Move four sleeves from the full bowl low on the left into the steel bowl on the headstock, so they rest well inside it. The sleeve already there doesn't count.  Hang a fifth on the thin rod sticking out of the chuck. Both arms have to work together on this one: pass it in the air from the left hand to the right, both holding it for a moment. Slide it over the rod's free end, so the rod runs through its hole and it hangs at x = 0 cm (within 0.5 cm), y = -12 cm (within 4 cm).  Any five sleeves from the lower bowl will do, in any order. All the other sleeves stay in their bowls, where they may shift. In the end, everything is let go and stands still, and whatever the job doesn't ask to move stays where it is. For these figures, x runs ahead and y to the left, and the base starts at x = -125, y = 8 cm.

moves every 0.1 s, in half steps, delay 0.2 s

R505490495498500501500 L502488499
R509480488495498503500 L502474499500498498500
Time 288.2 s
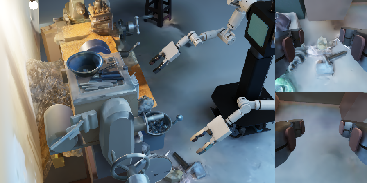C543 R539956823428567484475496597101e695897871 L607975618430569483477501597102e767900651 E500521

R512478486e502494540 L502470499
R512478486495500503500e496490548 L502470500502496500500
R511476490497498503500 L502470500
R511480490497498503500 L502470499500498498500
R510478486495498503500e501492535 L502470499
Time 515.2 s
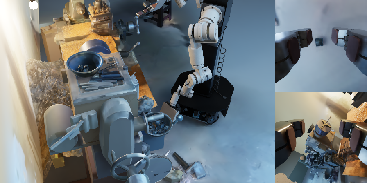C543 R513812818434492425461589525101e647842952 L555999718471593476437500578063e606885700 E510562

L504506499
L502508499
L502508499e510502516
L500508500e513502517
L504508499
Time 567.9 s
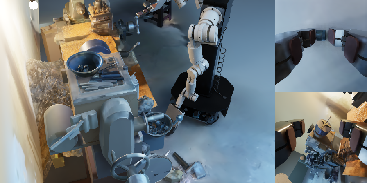C543 R513812818434492425461589525101e646843953 L568999726471593477438500579043e609887721 E510562

hold
hold
hold
hold
hold
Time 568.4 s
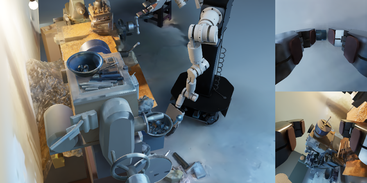C543 R513812818434492425461589525101e646843953 L568999726471593477438500579045e609887721 E510562

hold
hold
hold
hold
hold
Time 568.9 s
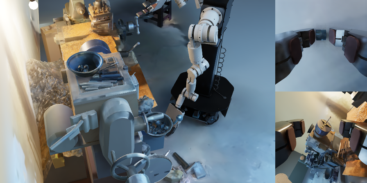C543 R513812818434492425461589525101e646843953 L568999726471593477438500579047e609887721 E510562

hold
hold
hold
hold
hold
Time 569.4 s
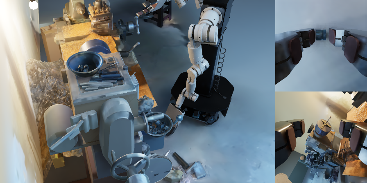C543 R513812818434492425461589525101e646843953 L568999726471593477438500579044e609887721 E510562

hold
hold
hold
hold
hold
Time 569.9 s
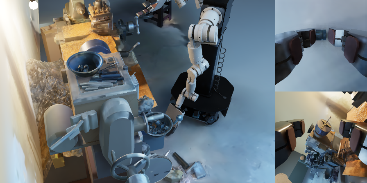C543 R513812818434492425461589525101e646843953 L568999726471593477438500579044e609887721 E510562

hold
hold
L500500500500498500483
L500500500500498500484
hold
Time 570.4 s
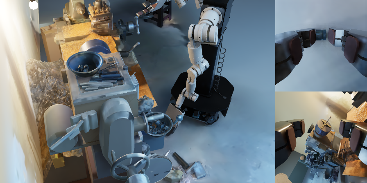C543 R513812818434492425461589525101e646843953 L568999726471593477438500579037e609887721 E510562

hold
L499502498500500500506
hold
hold
hold
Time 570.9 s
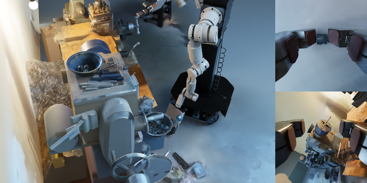C543 R513812818434492425461589525101e646843953 L568999726471593477438500579023e609887722 E510562

hold
hold
hold
hold
hold
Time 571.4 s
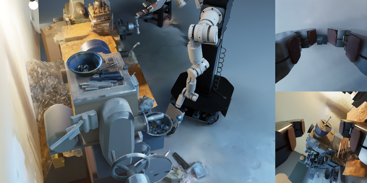C543 R513812818434492425461589525101e646843953 L568999726471593477438500579026e610887721 E510562

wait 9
L501492502
L501484502
L502478499
L504476499
L506484498
L504482499
L501476502
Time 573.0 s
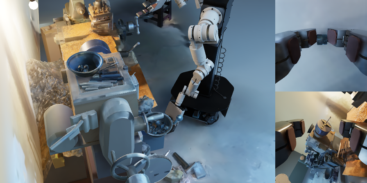C543 R513812818434492425461589525101e646843953 L568999727470593477438500579026e620887716 E510562

L502484501
L502484501e511500480
L502476499e516500473
L502482506
L504494499
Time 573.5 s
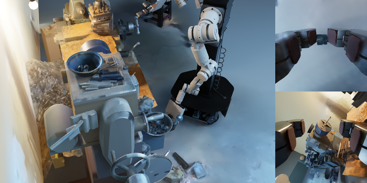C543 R513812818434492425461589525101e646843953 L568999729471593477438500578026e626886712 E510562

hold
hold
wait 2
L499490502
L498478507501502498500
L498474507503502495500
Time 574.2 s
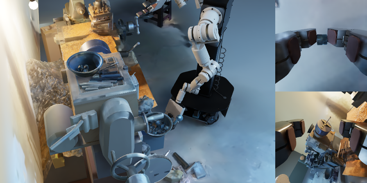C543 R513812818434492425461589525101e646843953 L568999728471593477438500578026e628886710 E510562

L499484502
L501484502e497502474
L500478506501502498500e497502468
L496474509503504495500
L498472507
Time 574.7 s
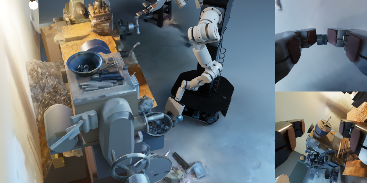C543 R513812818434492425461589525101e646843953 L567999730473594479439500579026e632885705 E510562

L498474507503500497500
L499484504e496500476
L499484502e491502475
L495476505501502498500
L498474507503502495500
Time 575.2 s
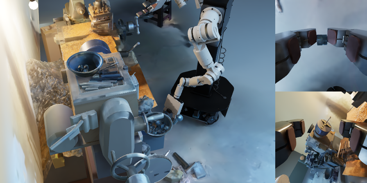C543 R513812818434492425461589525101e646843953 L568999731476595481439501579026e633884700 E510562

L498474507
L497474505501502498500
L499484504
L497482505501502498500
L500476506503502495500e495500481
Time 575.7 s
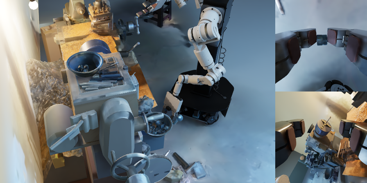C543 R513812818434492425461589525101e646843953 L566999732478596483441501581026e634884697 E510562

L496472507e495500481
L495474505501502498500
L498474507503502497500
L497484505
L499482504501502498500
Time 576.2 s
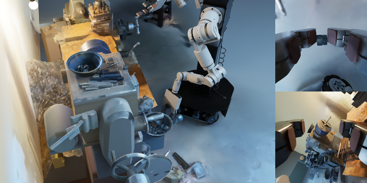C543 R513812818434492425461589525101e646843953 L565999734481597485442501582026e634883694 E510562

L500476506
L496474507503500497500
L498474507503502495500
L495474505
L497484505501500498500
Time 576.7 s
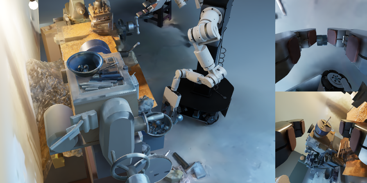C543 R513812818434492425461589525101e646843953 L565999735483598487444501583026e634883692 E510562

L497482505503500497500
L495476505501502498500
L494472508501502498500
L498474507503502497500
L498474507503502497500
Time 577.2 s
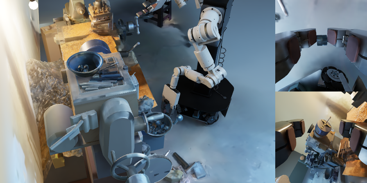C543 R513812818434492425461589525101e646843953 L565999737486598488445502583026e633883690 E510562

L497482505
L497482505501500498500
L498476507501502496500
L494472508503502497500
L494472508503502497500
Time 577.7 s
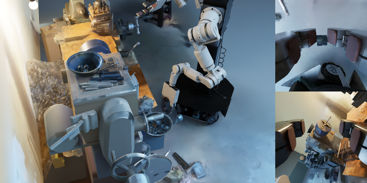C543 R513812818434492425461589525101e646843953 L565999738489599490446503584026e632883689 E510562

L497474505
L496484507
L498484507501502498500
L497476505503502495500
L494472508
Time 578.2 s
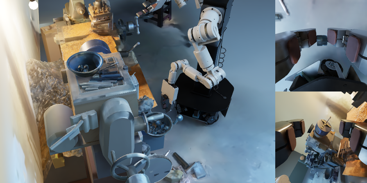C543 R513812818434492425461589525101e646843953 L564999739491599492447502585026e631883689 E510562

L494474508503502497500
L496474509
L495482503e537502554
L500482506503500497500e592488651
L506478513505498495500e608460740
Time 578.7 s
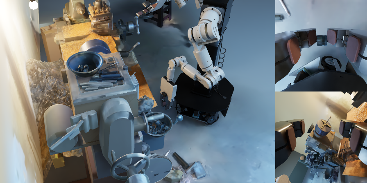C543 R513812818434492425461589525101e646843953 L563997740494600494449502586026e631883694 E510562

L508472514503494495500
L511472518504496493500
L496470509e476488482
L494480502e488490495
R500504500 L497480503501502498500
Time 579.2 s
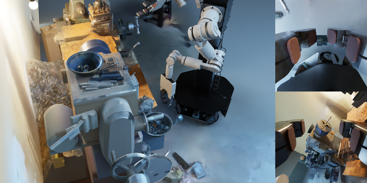C543 R513811819434492425461589525101e647842952 L563990743498600496450502586027e645876725 E510562

R500506500 L498476507
R500506500 L493470506501502498500
R500508500 L498470507503502495500e485482529
R500506500 L496470507e487478522
R502506499 L498480507501500498500
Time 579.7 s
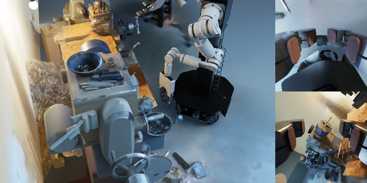C543 R513810819434492426461589525101e649839952 L563984744501600498452502588027e642872725 E510562

R502506499 L497480505
R500508500 L495474505501502498500
R500508500 L498470507503502497500
R500506500 L494470508503502497500
R500506500 L495470505
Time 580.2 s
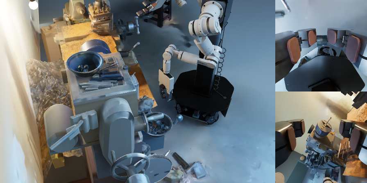C543 R513810819434492426461589525101e650837951 L562979746503600499452502588027e639869728 E510562

R500508500 L495480505502500499500e491488505
R500506500 L499478504501502498500e487488499
R500508500 L497476505503502495500
R500506500 L495472505
R502506499 L494472508502500499500e487482506
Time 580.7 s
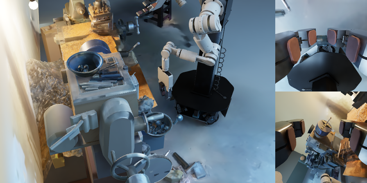C543 R513810819434492426461589525101e651835950 L562973747506600501454502589027e636865730 E510562

R500504500 L498468507501502498500e480488510
R500506500 L497480505
R500506500 L493482506504502499500
R500508500 L497474505
R500506500 L495468505501500498500e478488512
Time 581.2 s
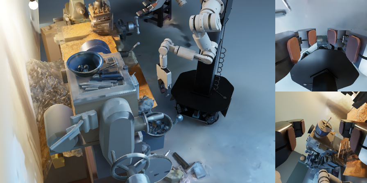C543 R513810819434492426461589525101e652833949 L561966749509600503456502590027e631862732 E510562

R500504500 L496470507501502496500e478488512
R500506500 L494472508503502497500
R500506500 L495482505
R500504500 L497480503e491488505
R500506500 L495476505501502498500e480496510
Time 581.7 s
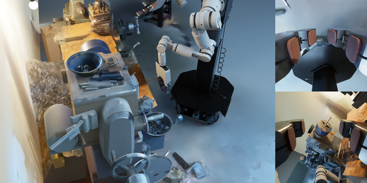C543 R513810819434492426461589525101e654831948 L560960750512599504457502590027e628858734 E510562

R500506500 L494470508
L495470505501500498500
L495472505
R502504499 L493474506501502498500
R500506500 L493472506
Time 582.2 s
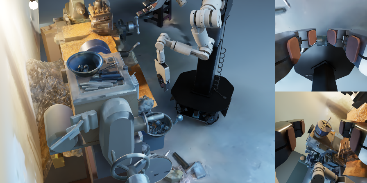C543 R513810819434492426461589525101e654828947 L559953751515599505458502591027e624855735 E510562

R500504500 L491472506
L495470505501502498500
R500504500 L493476506
R500506500 L491476506e487488506
L495472503502502499500
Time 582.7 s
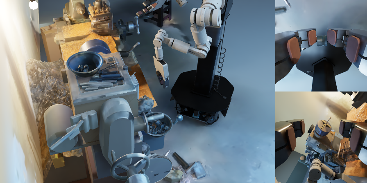C543 R513810819434492426461589525101e655827946 L558946753516599506459501591027e620852737 E510562

L491472506
L493470506
R500506500 L493478506
R500506500e503498497 L495476503e484492509
R500506500 L493474506502502499500
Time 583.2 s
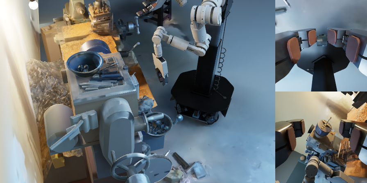C543 R513810819434492426461589525101e656825946 L557940754517598506460501592027e618848738 E510562

R500506500 L491472506
Re503496497 L493470504e482488509
R500504500 L493482504
R500504500 L493480504e478502510
R500506500 L491476505e485492506
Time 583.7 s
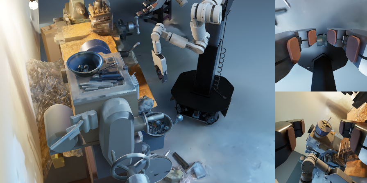C543 R513810819434492426461589525101e657822945 L555934755517598507461501592027e615845740 E510562

R500506500e503498497 L491472505e480492510
R500506500 L489474505500502500500
L491472505e485484506
R500504500 L489472505e484490509
R500504500 L489472505
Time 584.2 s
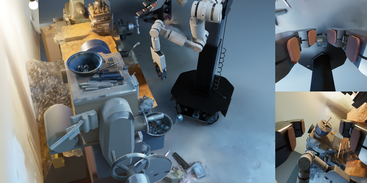C543 R513811819434492426461589525101e657820944 L553928756518598507461500592027e612841741 E510562

L489474505501502502500
L489476505
L491472505
L489472505501500502500
R500506500 L489476505
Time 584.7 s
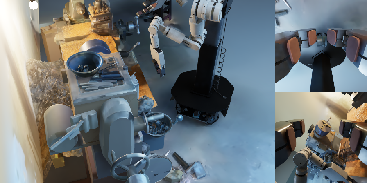C543 R513811819434492426461589525101e657819943 L551921758518598507463501593027e609838743 E510562

L490474503499500502500
R500504500 L488476503
R500506500 L489474505501502504500
R501506502e504486493 L491478505e498480501
L492474502
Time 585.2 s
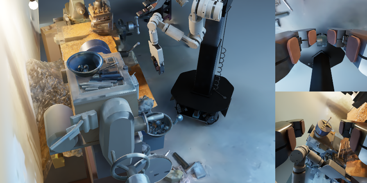C543 R513811819434492425461589525101e658817942 L547914759516598506463500593027e605835744 E510562

R500504500 L490476503
R500506500 L487472506499500504500
R500506500e504486493 L491478505e500480500
L495476503
L488474503
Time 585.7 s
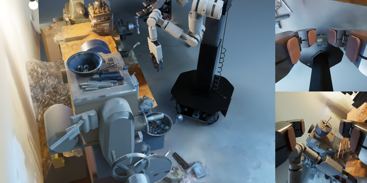C543 R513811819434492426461589525101e658814941 L545908760515599505464500593027e603831745 E510562

R500506500 L486472504501500504500
R500506500e502486493 L491478505e500480500
L495476503499502502500
L489474505
R500506500 L487472506
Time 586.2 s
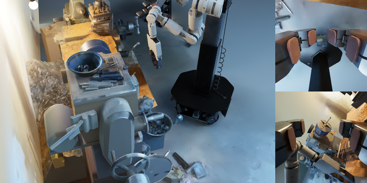C543 R513811819434492426461589525101e659811940 L543903760514599505464500593027e602827746 E510562

R500506500e502486491 L490478503e498478501
Re502486493 L490478503501500504500e498480501
L492472502
L489472505
R500504500 L489476505501500504500
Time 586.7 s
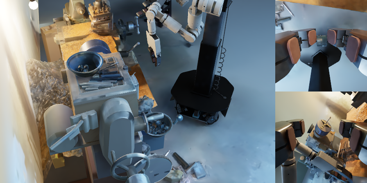C543 R513811819434492425461589525101e659809939 L540896761513599504465500594027e599823747 E510562

R500504500e502486491 L489478505e500480500
L494474502499502502500
R500504500 L488474503
R500506500 L490478503
R500506500 L491478505
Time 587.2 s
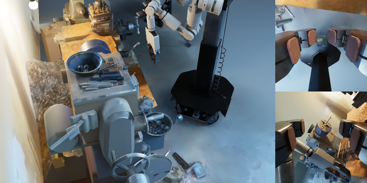C543 R513811819434492425461589525101e659808939 L538891762511599504466500594027e597820748 E510562

L489474505501500504500
L487472506
Re499490498 L492474502e491486505
L492478502499500502500
R501506502 L490476503
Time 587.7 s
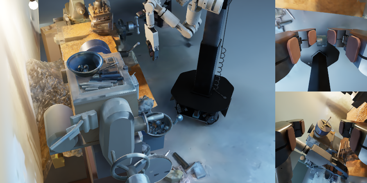C543 R513811819434492425461589525101e659806938 L535884764510599504466500594027e593816750 E510562

R501506502 L487474506
L489478505501502502500
L489476505
L489474505499500502500
L489474505
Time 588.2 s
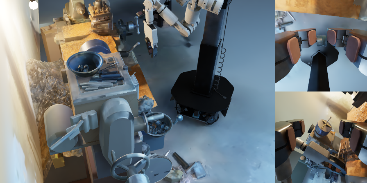C543 R513811819434492425461589525101e659806938 L533879764509600503467500594027e590815752 E510562

L490478503501500502500
L488478503
L489474505501502504500
L489472505
L491478505
